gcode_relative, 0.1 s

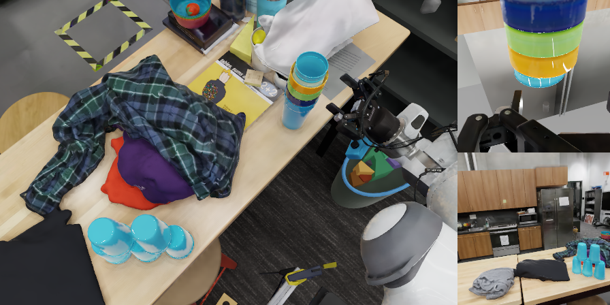R 613 254 235, -18 90 39, -98 -21 5, 88. Camera 123 149 909, 30 26 -92, 65 -76 0

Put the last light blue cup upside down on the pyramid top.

G91 G1 X0.0 Y0.0 Z0.0 A-0.1 B0.2 C-0.1 S88.4
